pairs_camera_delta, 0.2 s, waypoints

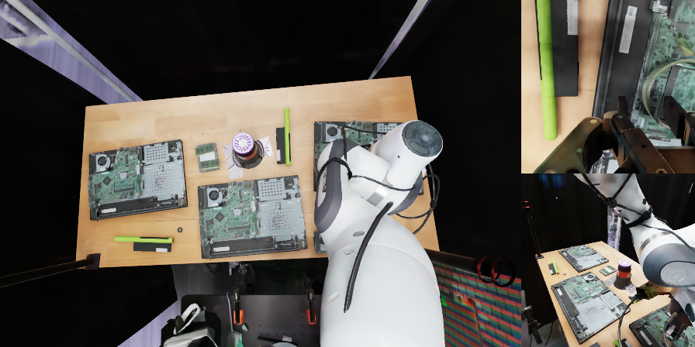R 302 3 767, 8 19 98, -12 -97 19, 40. Camera 861, -8 -17 -98

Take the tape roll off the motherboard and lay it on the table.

position x=+3 y=-5 z=+22 rotation rx=+1.3 ry=+0.4 rz=+0.8 grip=-1
